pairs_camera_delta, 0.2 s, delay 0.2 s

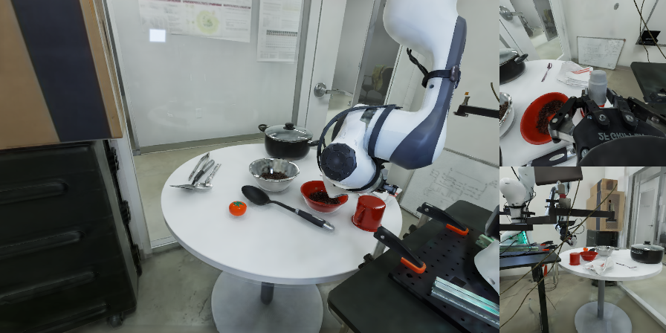R 370 51 705, 62 17 76, 68 38 -63, 42. Camera 506, 3 -89 -45

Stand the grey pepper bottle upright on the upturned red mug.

position x=+13 y=+19 z=+25 rotation rx=+7.3 ry=+14.4 rz=-7.3 grip=-39
